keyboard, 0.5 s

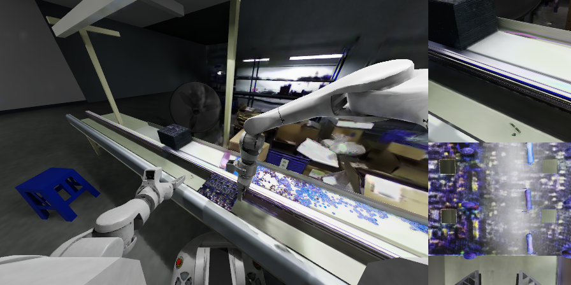R 146 568 403, 0 100 -1, 54 1 84, 28. L -212 453 428, 0 46 89, 100 0 0, 118. Base. Camera 709, 0 51 86, 100 0 0

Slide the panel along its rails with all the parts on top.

R> a29 r94 w14 z2
